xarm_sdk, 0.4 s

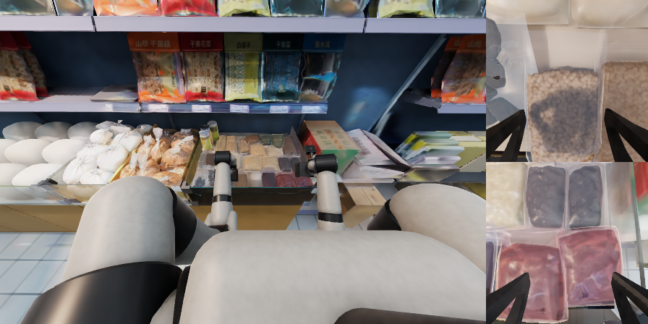R 511 -242 122, 58 -1 -82, -1 -100 0, 75. L 520 144 39, 31 1 -95, 5 -100 1, 74. Base. Camera 65 61 644, 70 0 -72, 0 -100 0
right.set_servo_cartesian([511.3, -242.1, 121.6, -180.0, -35.3, -0.6])
right.set_gripper_position(711)
left.set_servo_cartesian([520.4, 144.5, 39.2, 179.4, -17.9, 3.2])
left.set_gripper_position(703)
base.move(0.0, 0.0, 0.0)

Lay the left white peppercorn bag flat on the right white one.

right.set_servo_cartesian([511.3, -242.0, 121.3, -180.0, -35.2, -0.6])
right.set_gripper_position(704)
left.set_servo_cartesian([523.5, 144.7, 32.4, 179.5, -18.4, 3.2])
left.set_gripper_position(713)
base.move(0.0, 0.1, 0.0)
